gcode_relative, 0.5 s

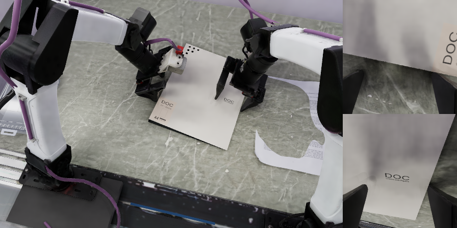R 331 -85 22, 1 23 -97, -15 -96 -23, 81. L 336 132 18, 2 -60 -80, -100 -4 0, 90. Camera -111 -5 712, 46 10 -88, 22 -97 0

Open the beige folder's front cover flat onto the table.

T1 G91 G1 X-4.0 Y-8.0 Z44.9 A-0.1 B0.0 C-0.3 S80.3
T2 G91 G1 X0.0 Y0.0 Z0.0 A0.0 B0.0 C0.0 S89.9
